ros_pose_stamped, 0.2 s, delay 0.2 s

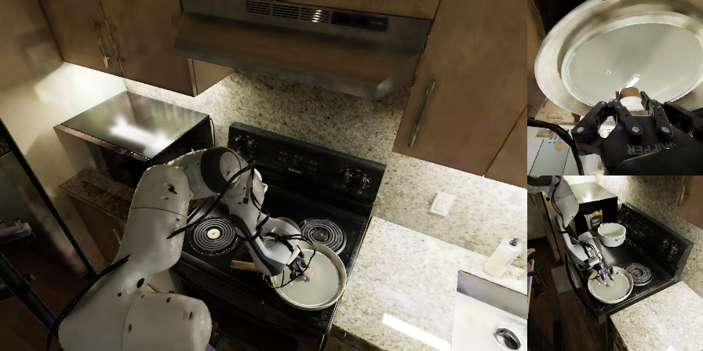R 564 -39 40, 31 -49 -81, 85 53 0, 45. Camera -57 -325 1097, 60 47 -65, 62 -78 0
pose: {position: {x: 0.5642, y: -0.0391, z: 0.0399}, orientation: {x: 0.462, y: 0.833, z: -0.150, w: 0.266}}
gripper: {position: 0.0451}

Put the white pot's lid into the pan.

pose: {position: {x: 0.5650, y: -0.0409, z: 0.0327}, orientation: {x: 0.468, y: 0.829, z: -0.150, w: 0.266}}
gripper: {position: 0.0044}
